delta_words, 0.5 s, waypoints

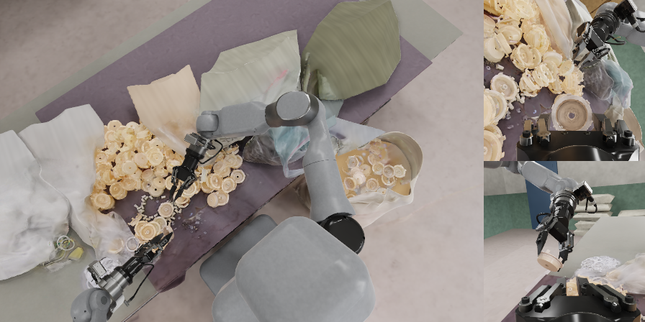R -243 1035 179, -44 24 -87, -88 7 46, 14. L -256 1051 66, 57 43 70, 64 -77 -5, 58. Camera 1201, 0 95 30, 100 0 0

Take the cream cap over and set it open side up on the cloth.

R left 14 down 46 near 11 tipaway 17 ccw 9 tipright 4 close 1 L right 13 down 48 near 13 tipnear 5 cw 16 tipleft 28 close 11
